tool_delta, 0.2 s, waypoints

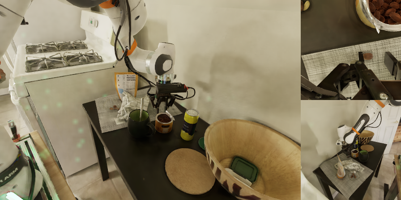R 83 487 659, 1 99 -13, -97 -2 -23, 40. Camera 519, 3 53 85, 100 -5 0

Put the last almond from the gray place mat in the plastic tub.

R495495513502499497499
